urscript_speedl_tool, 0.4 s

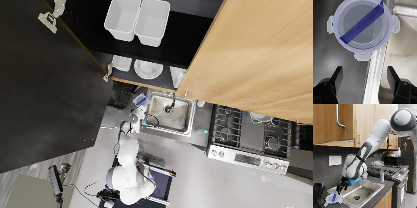R -159 1273 181, 2 94 34, 100 0 -6, 72. Camera 1379, 0 98 18, 100 0 0

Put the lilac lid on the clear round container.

speedl(in_tool([-0.012, -0.004, 0.044, 0.00, 0.00, 0.00]), a=5)
rq_move(48)
